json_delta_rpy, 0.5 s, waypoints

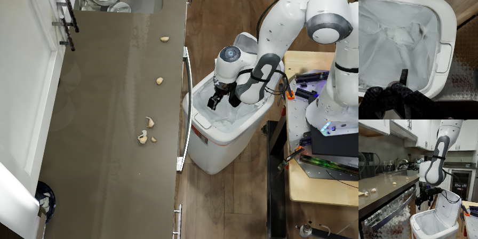R 412 -45 -165, 1 -2 -100, 59 81 -1, 87. Camera 525 849 1403, 3 -45 -89, -100 -8 1

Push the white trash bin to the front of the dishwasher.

{"arm": {"position": {"x": 54.4, "y": 16.9, "z": -158.1}, "rotation": {"roll": -2.6, "pitch": -4.0, "yaw": -5.8}}}
